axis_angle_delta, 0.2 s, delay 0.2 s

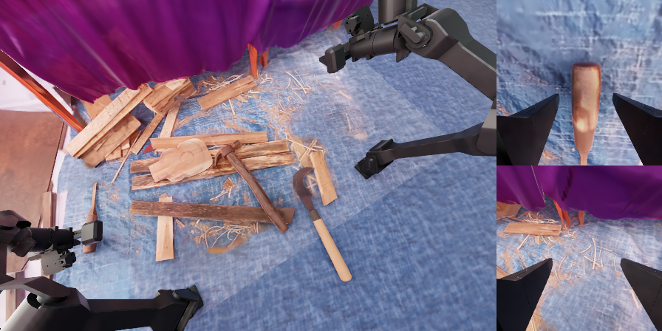R 350 -385 270, 76 -1 -65, 1 -100 2, 86. L 341 580 27, -3 -1 -100, 30 95 -2, 65. Camera 56 134 666, 30 -20 -93, -56 -83 0

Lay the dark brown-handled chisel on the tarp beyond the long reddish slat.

right position: 0.0 0.0 0.0; rotation: 0.29 -0.17 0.94 0.1
left position: -0.1 -0.1 -0.7; rotation: -0.48 0.80 -0.37 0.1; gripper: 6.6
